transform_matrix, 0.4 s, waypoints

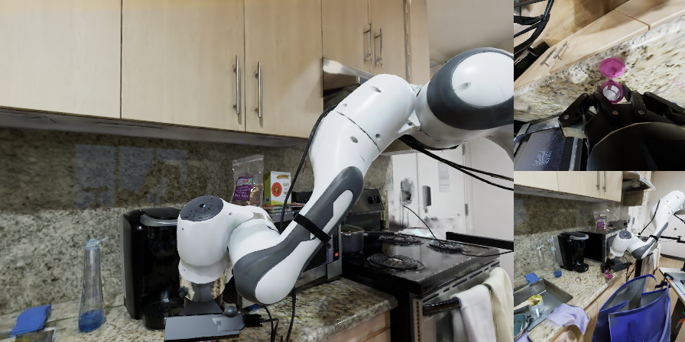R 680 66 55, 30 -37 -88, 78 62 1, 53. Camera 290 522 395, 48 -87 4, -88 -48 -1
matrix: -0.544 0.782 0.303 0.680 0.690 0.623 -0.368 0.066 -0.477 0.009 -0.879 0.055; gripper: 0.053

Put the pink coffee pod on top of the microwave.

matrix: -0.573 0.760 0.305 0.644 0.671 0.650 -0.358 0.043 -0.470 0.000 -0.882 0.179; gripper: 0.013
